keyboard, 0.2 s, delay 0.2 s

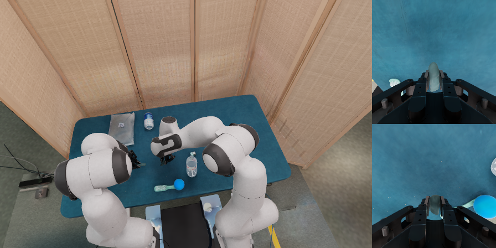R -160 1170 547, -17 96 -24, 85 1 -53, 19. L -323 1187 532, 41 91 3, -9 1 100, 18. Camera 1262, -2 82 57, 100 2 0

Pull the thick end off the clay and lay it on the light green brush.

R> a7 s25 q6 x19 L> a16 s20 e5 x17
